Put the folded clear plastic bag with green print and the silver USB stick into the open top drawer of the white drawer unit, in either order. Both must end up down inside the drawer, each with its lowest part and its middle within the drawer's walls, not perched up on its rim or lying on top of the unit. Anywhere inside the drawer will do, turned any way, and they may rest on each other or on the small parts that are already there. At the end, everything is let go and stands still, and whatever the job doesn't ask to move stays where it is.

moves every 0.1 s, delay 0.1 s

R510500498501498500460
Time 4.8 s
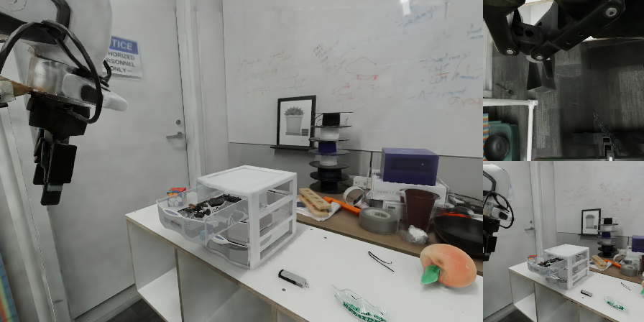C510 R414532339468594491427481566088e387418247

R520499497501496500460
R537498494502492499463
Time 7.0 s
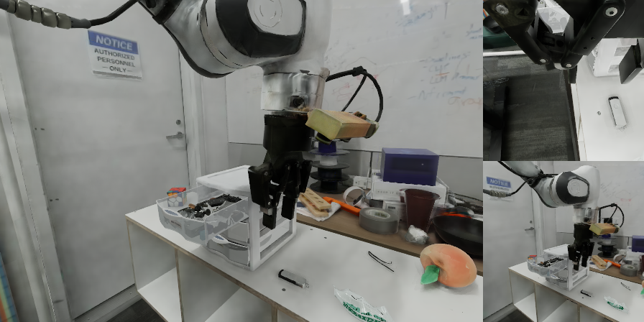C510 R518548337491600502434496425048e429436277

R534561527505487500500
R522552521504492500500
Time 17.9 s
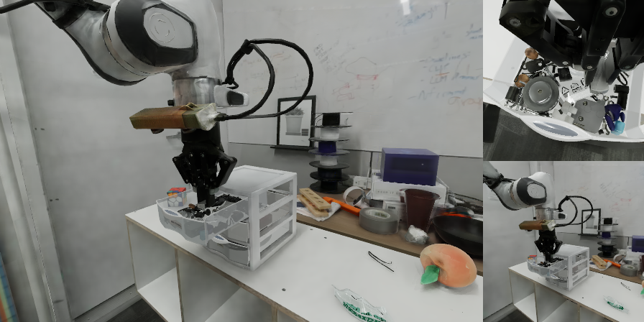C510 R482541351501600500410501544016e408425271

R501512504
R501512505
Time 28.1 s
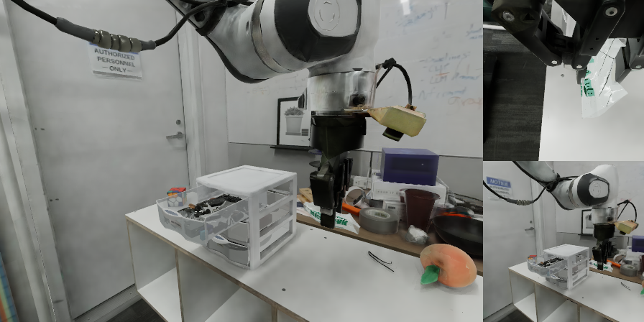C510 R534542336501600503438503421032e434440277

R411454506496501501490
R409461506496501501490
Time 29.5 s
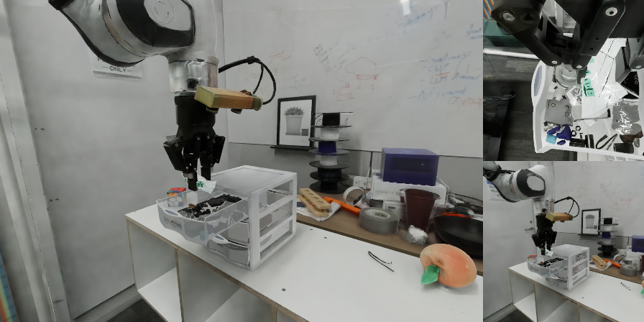C510 R478534356498600501441500419032e408424269

R495495487499502498490
R495495487499502498490
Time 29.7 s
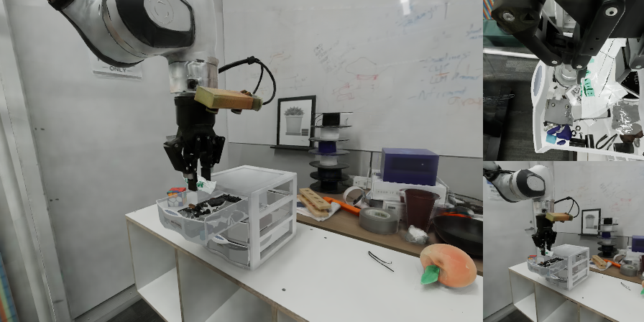C510 R478534356498600501441500419032e408424269

R495495487499502498490
R496496490
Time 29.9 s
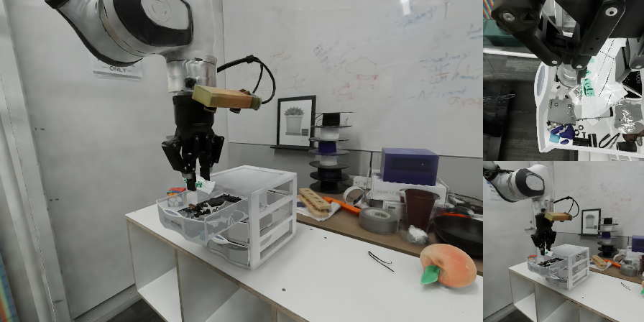C510 R478533354499600501440500420032e407423268

R498498494
R499500498
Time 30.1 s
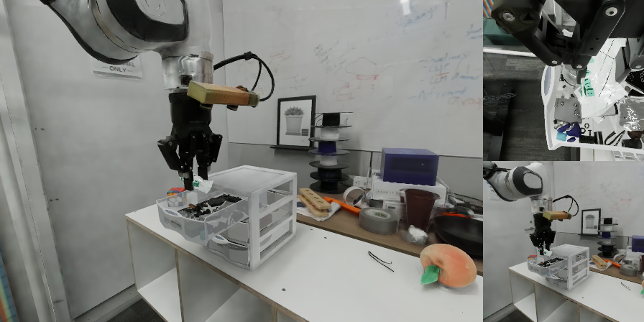C510 R477532352500600500439500420032e406422266

hold
R501502502
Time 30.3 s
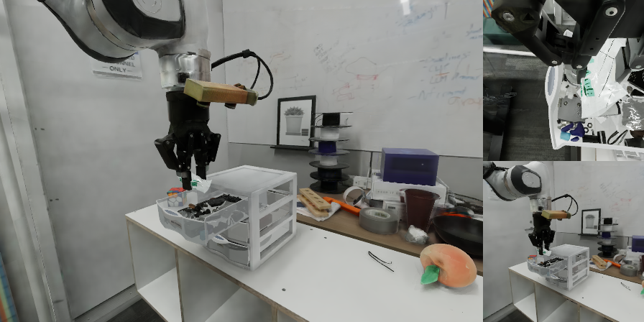C510 R477532352500600500439500421032e405422266

R502502502
R502501502
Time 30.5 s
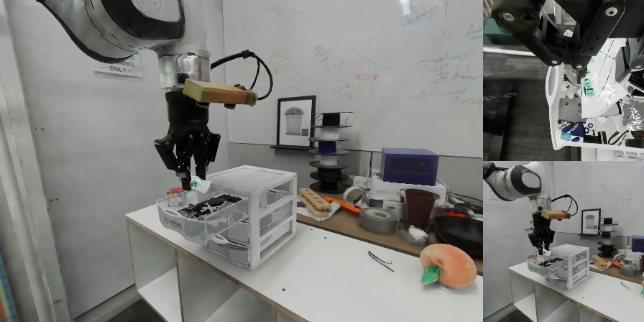C510 R477532352500600500439500421032e405422266

R502501502
R502501502
R502501502
R502501502
R502501502
R502501502
R502500502
R502500502
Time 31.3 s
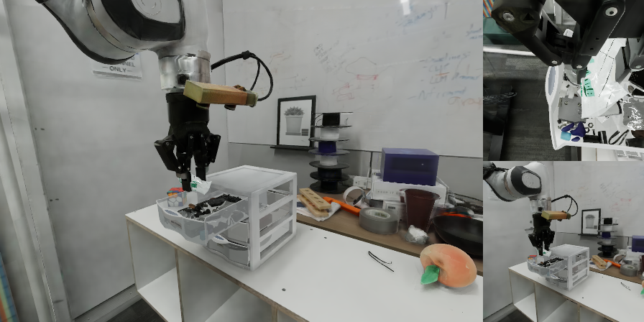C510 R477533352500600500439500421032e405422266

R502499502
R501499501
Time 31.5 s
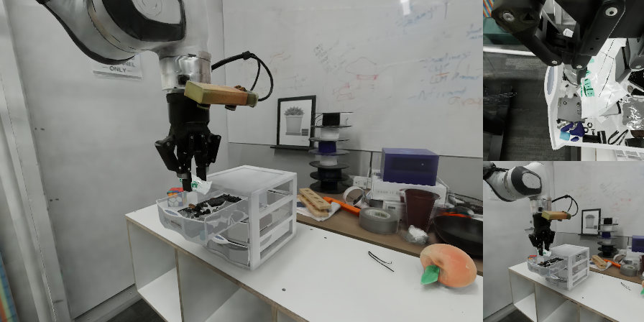C510 R477533352500600500439500421032e406422266

hold
hold
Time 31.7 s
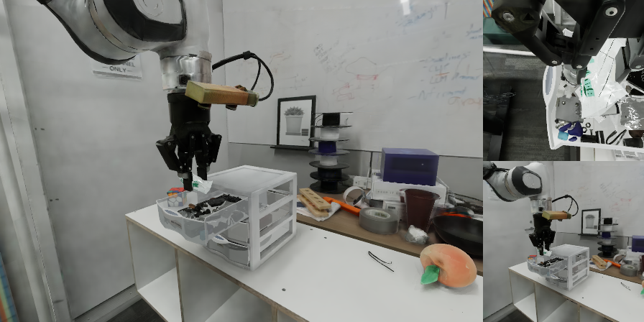C510 R477532353500600501439501421032e406422266

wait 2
R500510500499497500490
R500518501499494500490
R500518502500494500490
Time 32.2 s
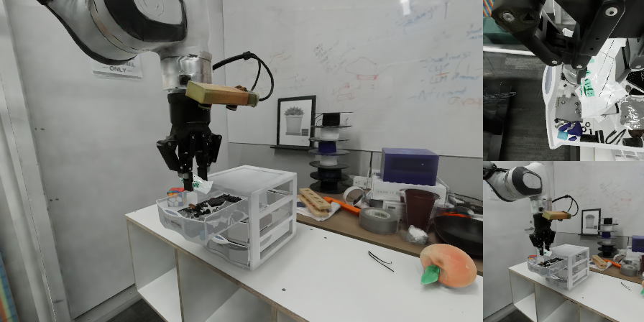C510 R477534352500600500440500420032e406423267

R500521502500495500490
R499520502501496500490
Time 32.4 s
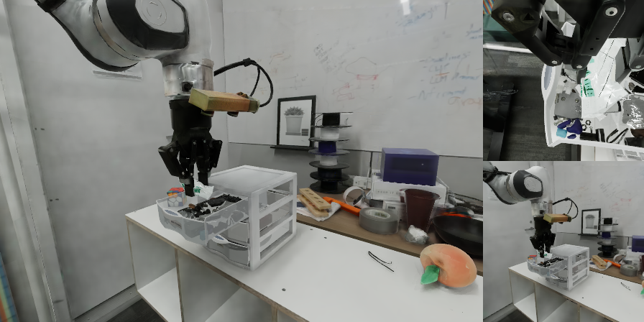C510 R478536353500600499442499419032e407423268

R498519501501496500490
R498516500501497500490
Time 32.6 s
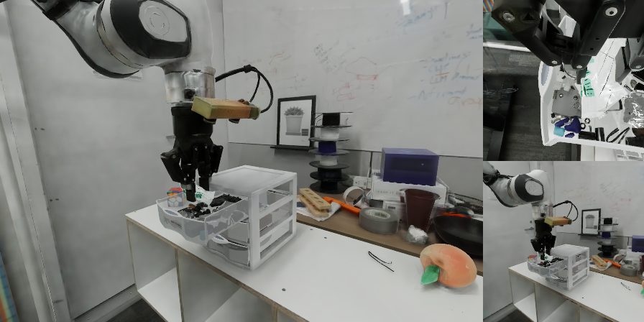C510 R478539353500600499443499418032e408424270

R497514499
R497510499
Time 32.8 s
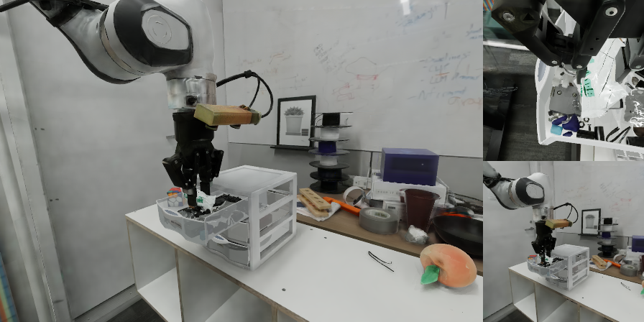C510 R478541354500600499443499418032e409425271

R496509498
R496509498
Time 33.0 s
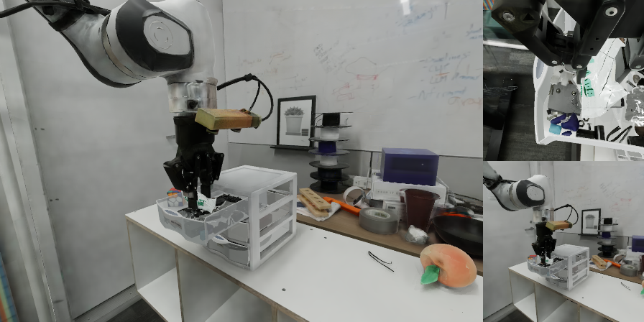C510 R478543354500600499443499418032e410425271

R496511498
R496511498
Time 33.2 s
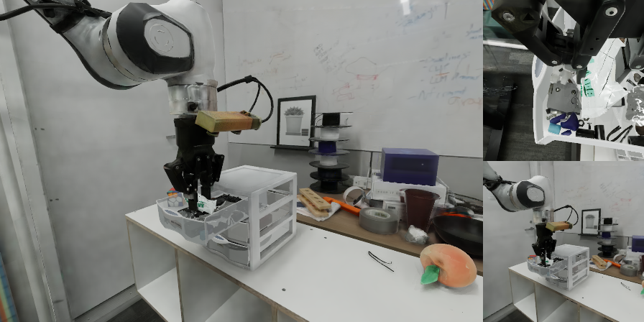C510 R478544354500600499443499418032e410425271

R496508498501498499514
R496506497501498499510
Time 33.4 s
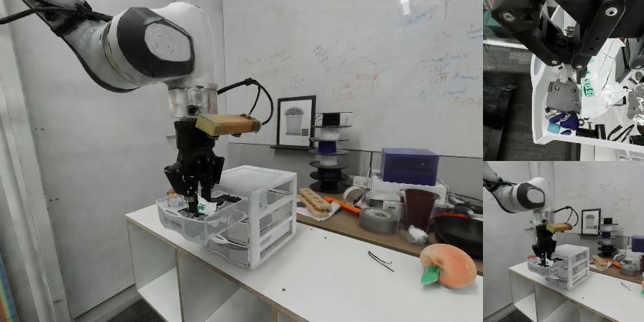C510 R478545354500600499444499417032e410425272

R496503497501498499510
R495502497
